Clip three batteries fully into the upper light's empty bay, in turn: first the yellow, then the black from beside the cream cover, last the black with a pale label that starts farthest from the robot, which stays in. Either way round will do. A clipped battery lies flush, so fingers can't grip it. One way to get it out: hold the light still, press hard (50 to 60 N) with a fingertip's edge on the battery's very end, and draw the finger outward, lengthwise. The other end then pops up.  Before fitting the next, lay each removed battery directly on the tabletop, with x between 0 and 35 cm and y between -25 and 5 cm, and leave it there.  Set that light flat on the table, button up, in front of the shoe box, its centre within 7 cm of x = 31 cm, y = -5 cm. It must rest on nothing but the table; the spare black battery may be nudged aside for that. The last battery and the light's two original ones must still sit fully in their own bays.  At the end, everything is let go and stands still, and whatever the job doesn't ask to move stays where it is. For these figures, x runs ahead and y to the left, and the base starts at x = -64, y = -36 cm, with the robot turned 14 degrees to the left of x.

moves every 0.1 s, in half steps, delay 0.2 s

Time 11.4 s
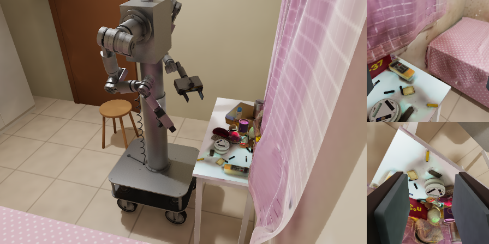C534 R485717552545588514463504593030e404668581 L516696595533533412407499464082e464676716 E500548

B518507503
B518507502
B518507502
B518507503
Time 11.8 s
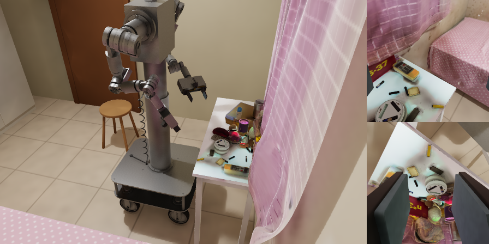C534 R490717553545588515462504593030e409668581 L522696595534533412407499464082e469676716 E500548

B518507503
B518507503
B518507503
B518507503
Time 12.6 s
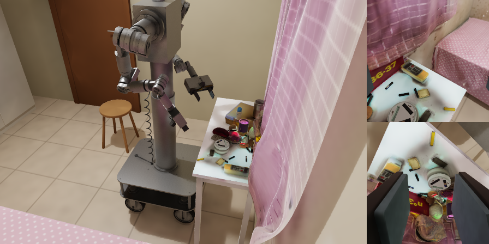C534 R501717554545588515461504592030e420668581 L532696597535533412407499463082e478676717 E500548

B518507502
B518507502
B518507503
B518507503
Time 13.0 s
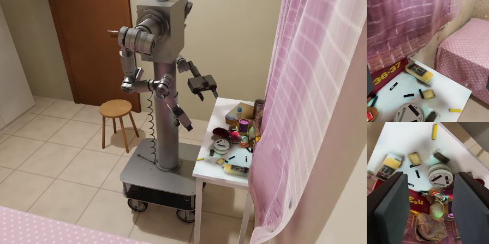C534 R507717555545588515461504592030e426668582 L538696598535533413407499462082e483676718 E500548

B518507503
B518507503
B518507503
B513505502
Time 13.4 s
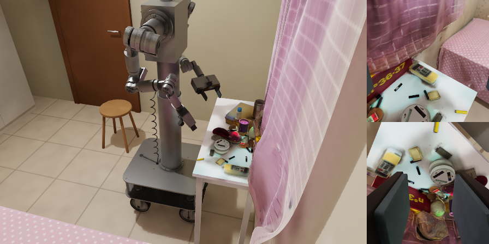C534 R512717556545588516460504592030e431668582 L543696599536533413408499462082e487676718 E500548

B508503501
hold
hold
hold
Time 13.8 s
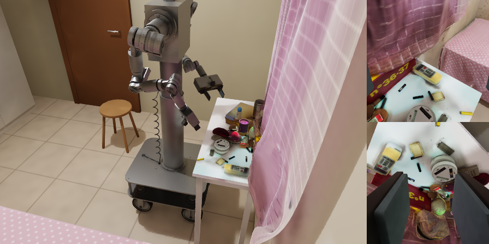C534 R516717556545588516460504592030e435668582 L547696600536533413408499461082e491676719 E500548

R500512500e502514501 L500514500e497512497
R500526500e502528501 L500526498e497526497
R500536500e500534500 L500534498e500534498
R500536500e500534500 L500536500e500534500
R500534500e500536500 L500534500e500534500
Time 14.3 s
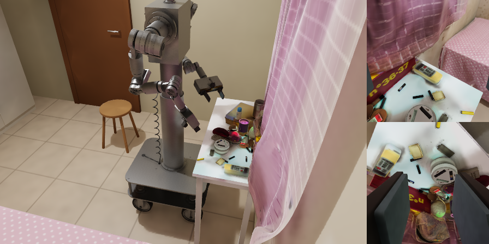C534 R516721556545588516460504591030e435671582 L547699599536533413408500462082e491679719 E500548

R502534500e500536500 L500534500e500536500
R502534501e500536500 L500536500e500536500
R500534500e498534500 L500536500e500534500
R500536500e498534500 L500534500e500534500
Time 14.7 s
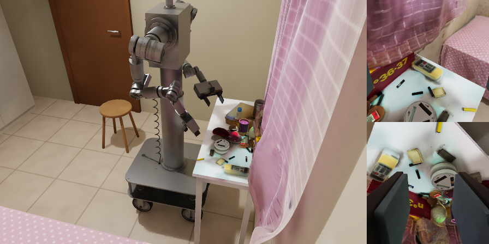C534 R516728556545588516460504591030e435678582 L547706599536533413408500462082e491686719 E500548

R500536500e500534500 L500534500e500536500
R500534500e500536500 L500536500e500536500
R500534500e500534500 L500536502e500536500
R500534500e500534500 L500534502e500534500
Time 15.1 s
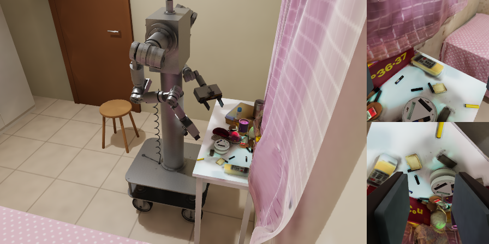C534 R517735556545588516460504591030e435685582 L547713599536533413408500462082e491693719 E500548

R500534500e500534500 L500534500e500534500
R500536500e500536500 L500536500e500536498
R500536500e500536500 L500536500e500536500
R500534500e500534500 L500534500e502534500
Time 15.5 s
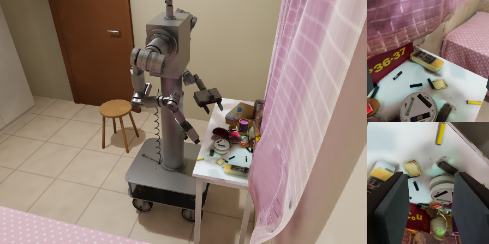C534 R517742556545588516460504591030e435692582 L547720599536533413408499462082e491700719 E500548

R500534500e500534500 L500534500e500534500
R500534500e500534500 L500536500e500534498
R500534500e500536500 L500536500e500536500
R500522500e500522500 L500520500e500522500
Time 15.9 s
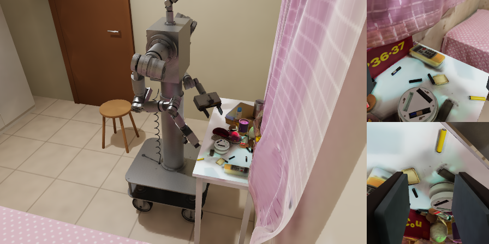C534 R517749556545588516460504591030e435699582 L547727599536533413408500462082e491707719 E500548

R500508500e500506500 L500506500e500506500
Re500500500 Le500500500
Re500500500 Le500500500
Re500500500 Le500500500
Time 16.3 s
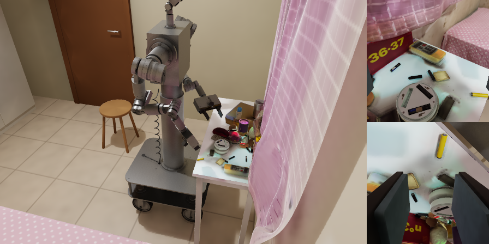C534 R516752556545588516460504591030e435703582 L547730599536533413408499462082e491710719 E500548

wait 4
R505506505500500500493 L514502497500500500467
R508512508500502502493 L528502495500500500467
R512520514502502501500e488506476 L534514487500498500483
R517526518504502501500e483508465 L536526479
R515530517 L520542472
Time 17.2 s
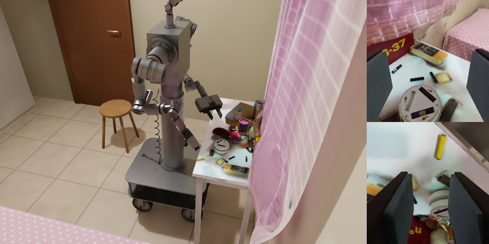C534 R518754557545588516461504592024e435703582 L550731598536533413408499462053e493710717 E500548

R517526518502500501500 L502552468
R515524519e494506477 L495550472500498500500
R516522515502502501500e494530467 L496546474
R508518508 L498536482
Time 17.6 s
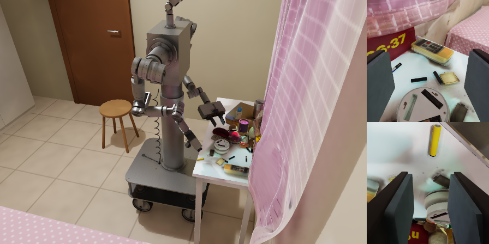C534 R522759561544588517461501592024e435704579 L553740592537533413408499461050e495709710 E500548

R506514509 L501524489
R503504503e491504480 L501510496
R502504501e488492476 L498506499e510490499
Re494486491 Le506486500
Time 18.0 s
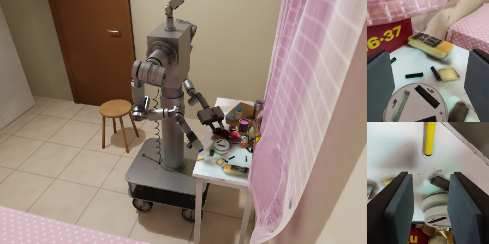C534 R524763564543588518462500593024e435709575 L553746589537533413408499460050e498712708 E500548

hold
hold
hold
R500514500e498512500 L500514500e502514500
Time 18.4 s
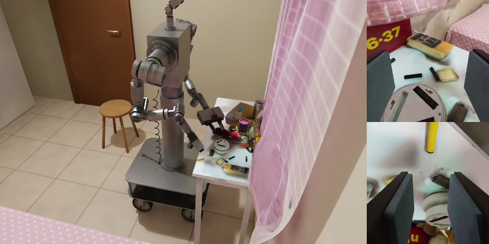C534 R524763563544588518462500593024e434709572 L553747589537533413408500460050e499711708 E500548

R500528500e498526500 L500528500e502528500
R500536500e498534500 L500536500e500534500
R500534500e498534500 L500536500e500534500
R500534500e498534500 L500536500e500534500
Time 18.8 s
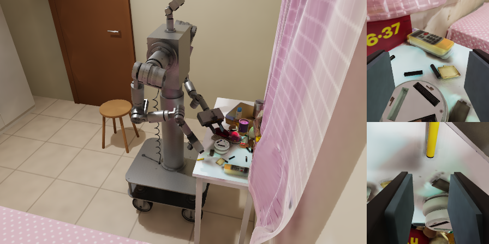C534 R524766563544588518462500593024e434712572 L553750589537533413408500460050e499714708 E500548

R500536500e498534500 L500534500e502534500
R500524500e498522500 L500522500e500522500
R500510500e500510500 L500512500e500510500
R500506500e500506500 L500506500e500506500
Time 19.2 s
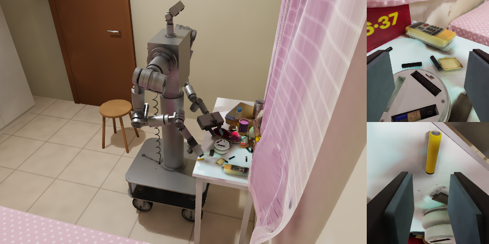C534 R524773563544588518462500593024e434718572 L553757589537533413408499460050e499721708 E500548

R500506500e500508500 L500506500e500508500
R500506500e500510500 L500506500e498510500
R500506500e500512500 L502506500e498512500
R500506500e498508500 L500508500e500510500
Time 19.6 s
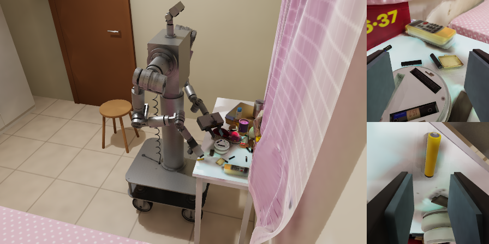C534 R524774564544588518462500592024e434719572 L553758589537533413408500460050e499721708 E500548

R500506500e499508502 L500506500e498508500
R500506498e500510502 L500506500e498510500
R500506500e500512500 L500506500e496512501
R502506500e498508500 L498508500e498508500
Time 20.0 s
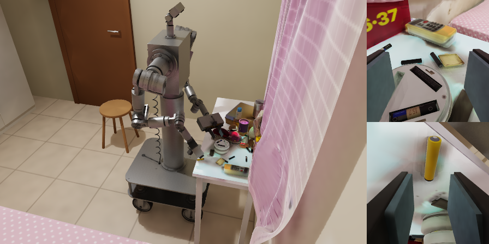C534 R524775564544588518462500592024e434720572 L553759589537533413408500460050e499722708 E500548

R500504500e498506500 L500506500e500508500
R500506500e498508500 L502506500e500510500
R498506500e498510500 L500506500e498512500
R500506500e498508500 L498506500e498508500
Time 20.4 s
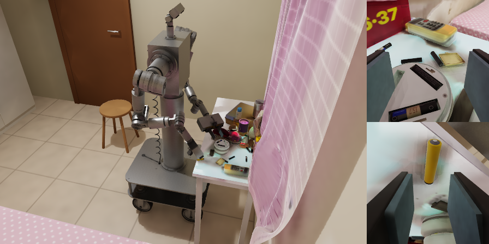C534 R524776564543588518462500592024e434721572 L553760589537533413408500460050e499724708 E500548

R500506498e498506500 L500506500e500508500
R500504498e499506502 L500504500e500508500
Re500506502 Le498508500
Re500506500 Le498508500
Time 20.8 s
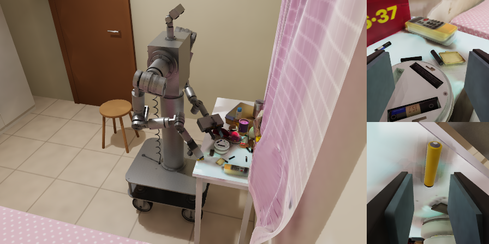C534 R524777564544588518462500592024e434722572 L553760589537533413408500460050e499724708 E500548

Re500506500 Le498508500
Re500506500 Le498508500
hold
hold
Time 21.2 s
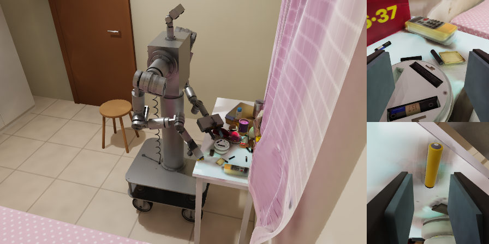C534 R524777564544588518462500592024e434722572 L553761589537533413408500460050e499724708 E500548

hold
hold
hold
hold
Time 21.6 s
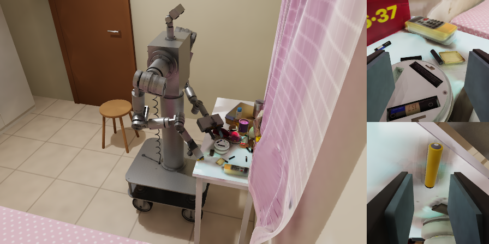C534 R524777564544588518462500592024e434722572 L553761589537533413408500460050e499724708 E500548

R500504502
R502506501
R502506500e489506464
R502506500e486506452
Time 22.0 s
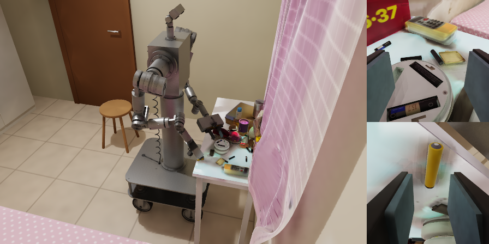C534 R524777564544588518462500592024e434722571 L553761589537533413408500460050e499724708 E500548

R500508498
R500506500
R502506500e492502469
R502506500e492504461
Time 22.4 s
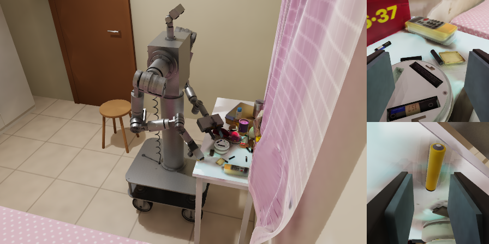C534 R525778564544588518462500592024e432723566 L553761589538533413408500460050e499724708 E500548

R500508498
R502506501
R502506501
R500506500e496502476
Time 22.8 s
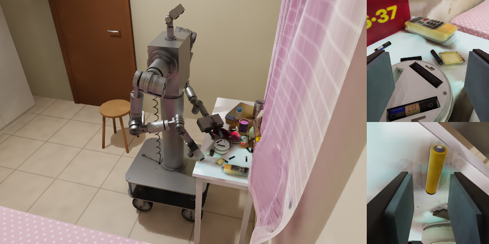C534 R525780564544588518462500592024e432723561 L553761589538533413408500460050e500724708 E500548

R500506500e495502472
R500508498500498500500
R502506500
R502506500
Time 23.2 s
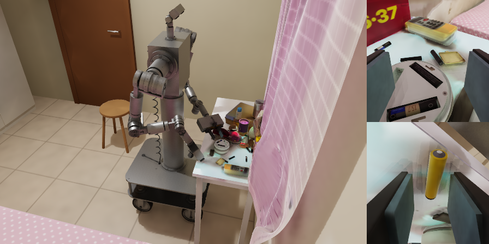C534 R525781564544588518462500592024e431723558 L553760589538533413408500460050e500724708 E500548

R502506500
R500506500
R500506500
R500506500e498500484
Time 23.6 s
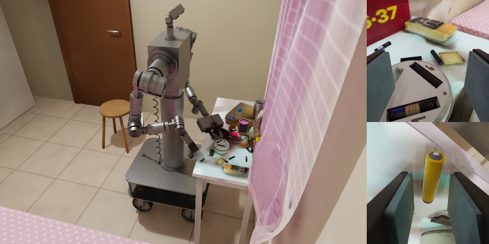C534 R526782565543588519462499592024e431723557 L553760589538533413408500460050e500724708 E500548

R500506500e498500482
R500500500
R500500500
hold
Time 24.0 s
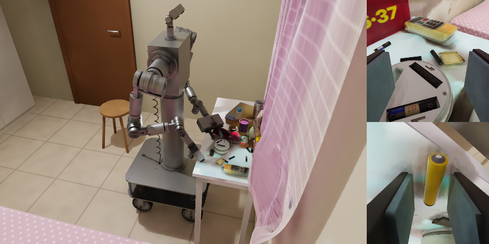C534 R526782564544588519462499592023e431723555 L553760589537533413408500460050e500724708 E500548

R498500499
R498498500
hold
R500500500500500500477
R500500498500500500477
R498502500500500500492
R498502500500500500492
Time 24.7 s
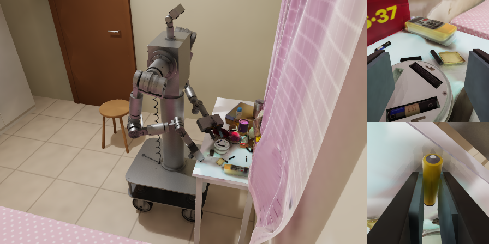C534 R526782564544588518462500592009e431723555 L553760589537533413408500460050e500724708 E500548

R500500500500500500492
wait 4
R501476498500496500492 L503508497500500500460
R501450498500492500492 L505514495500500500460
R546446503500466498492 L505514495500500498466e581506519
R588450507500440498492 L505514497501502496484e573502512
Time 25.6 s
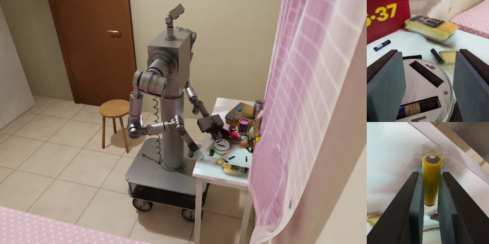C534 R525779564542588520460499592009e434724553 L553762589537533413408499460025e502724708 E500548

R605448500499436496492 L505514497
R605452500499436496492 L505514495
R601468518497436497492 L505514495
R598482537498436499492e656460489 L505514497
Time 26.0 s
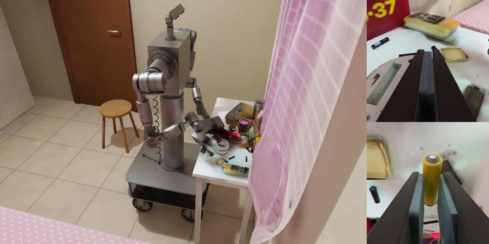C534 R542768567531588537424498565009e460725538 L554765587537533413408500460000e515725710 E500548

R590490554500434498492e650450514 L504512499
R586492563501436498492 L500508500
R544494569500442500492 L500508500
R503494576498446499492 L500510500
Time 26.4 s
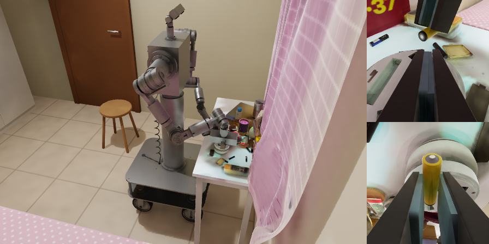C534 R561765577509588547402500519009e492716535 L555767587537533413408500460000e520723709 E500548

R491506556500466500492 L499508502e489502499
R496512532500484500492 L499508502e485504500
R497508513500494500492 L499508504
R499500504 L499508504
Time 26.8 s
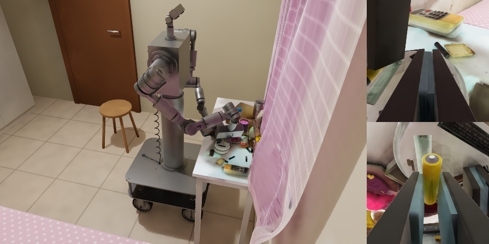C534 R563766590493588548401500486009e507709542 L556768587538532413408501460000e521723709 E500548

L499508504
L499504502
hold
hold
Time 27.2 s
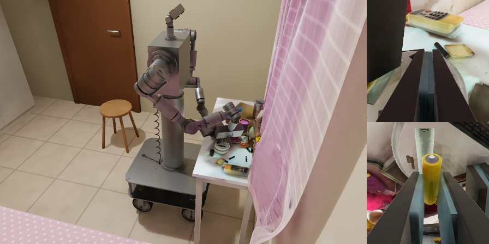C534 R563766591493588547401500484009e508708543 L556768587538531413408501460000e520723709 E500548

L500504500
hold
L499504502
L499504502
L500504502
R502504500 L499504502
R502506500 L498504500
R501506498498498500492
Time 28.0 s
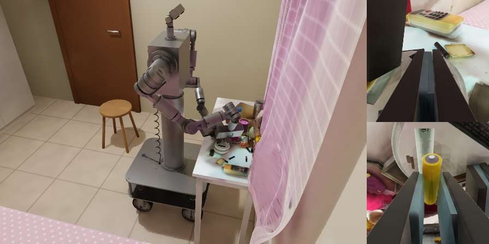C534 R563766591493588547401500484009e508708543 L556768587538532413408500460000e520723709 E500548

R501506498
R503504497 L499504502
L500504502
R500504500 L500504502
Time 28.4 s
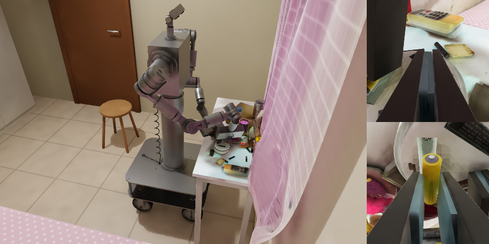C534 R564767590492588547401500484009e508708543 L556768587538532413408501460000e520723709 E500548

R502506500e503494489 L499504502
R501506498500498500492e505492488 L499504502
R502506493
R501506498
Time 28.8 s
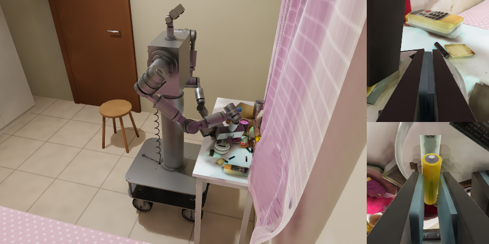C534 R564768591492588547401500483009e509707542 L556768587538532413408501460000e520723709 E500548

hold
hold
hold
hold
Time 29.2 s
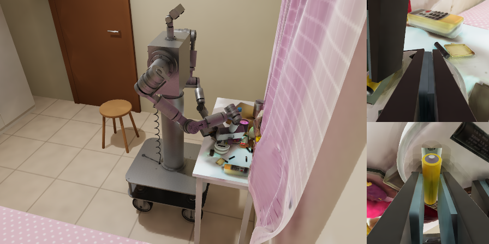C534 R564769590492588547401500483009e509707541 L556768587538532413408500460000e520723709 E500548

hold
hold
L498504500
hold
hold
R502500500500498500514 L500504502
R502500500500498500512 L500504502
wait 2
L499504502
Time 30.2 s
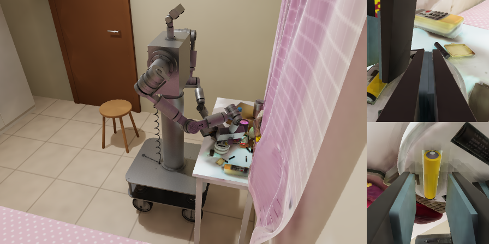C534 R565769590492588547402500483021e510706541 L556768587538532413408501460000e520723709 E500548

hold
R503492503500504500500
R507482504500508502500
R510490500501528512500 L498504500
R511500495501548520500 L499506502
R509504496500552523500 L499506502
